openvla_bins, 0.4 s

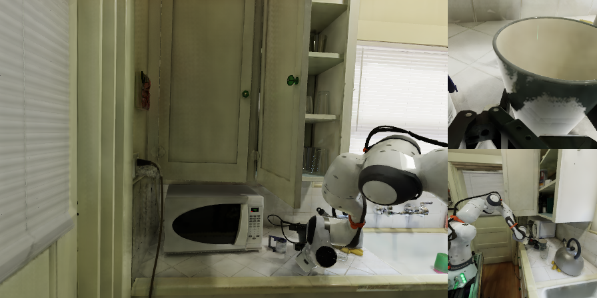R 398 466 1125, 15 29 94, 98 5 -17, 79. Camera 545, 4 -100 -6

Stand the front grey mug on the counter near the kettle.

129 129 128 128 127 128 255
